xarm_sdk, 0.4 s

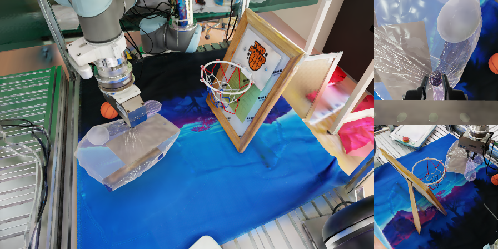R 505 -168 117, -1 0 -100, -92 -39 1, 21. Camera 1030 -135 660, -64 17 -75, 28 96 -2
arm.set_servo_cartesian([505.3, -167.5, 117.1, 179.6, 0.2, -66.9])
arm.set_gripper_position(157)

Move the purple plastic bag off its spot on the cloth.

arm.set_servo_cartesian([421.8, -116.3, 113.4, 179.6, 0.3, -53.8])
arm.set_gripper_position(0)
